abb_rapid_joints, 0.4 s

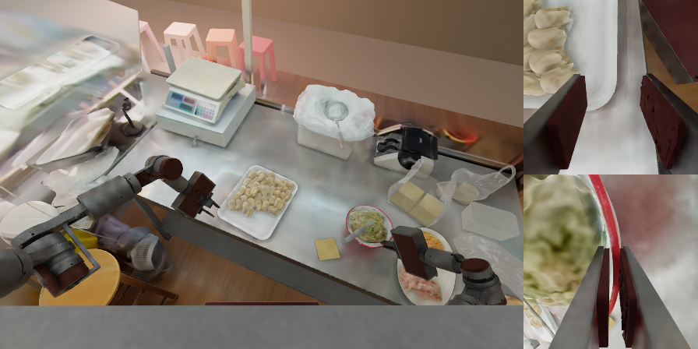R joints 94 -98 -39 -83 28 75 4, 393 -451 79, 51 28 -81, -72 -37 -58, 5. L joints -118 -82 140 -61 -53 63 93, 525 188 95, -4 -46 -89, -85 48 -21, 33. Torso joints 252. Base. Camera 62 1 960, 59 0 -81, 0 -100 0
T_ROB_R: MoveAbsJ [94.0,-97.7,-38.5,-83.4,28.2,75.0,4.4], vmax, fine, tool0;
T_ROB_R: g_MoveTo 4.7;
T_ROB_L: MoveAbsJ [-118.4,-81.8,140.0,-61.1,-53.2,63.0,93.3], vmax, fine, tool0;
T_ROB_L: g_MoveTo 33.4;
Set_torso [252.0];
Set_base [0.0,0.0,0.0];

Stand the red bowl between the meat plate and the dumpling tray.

T_ROB_R: MoveAbsJ [87.9,-97.1,-39.5,-86.3,33.4,75.3,3.0], vmax, fine, tool0;
T_ROB_R: g_MoveTo 0.0;
T_ROB_L: g_MoveTo 33.9;
Set_base [0.0,0.0,-0.2];
